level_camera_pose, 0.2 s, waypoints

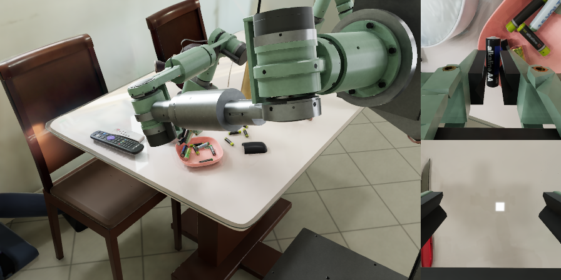R 319 660 1484, -22 96 15, 59 1 80, 75. L -76 718 1097, -29 96 6, 83 28 -49, 12. Camera 777, 0 55 83, 100 0 0
R580665621478596515559501580075 L481679524471596506583528451012

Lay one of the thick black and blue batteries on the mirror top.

R580665621478596515560501580075 L474675535482598507568517429008
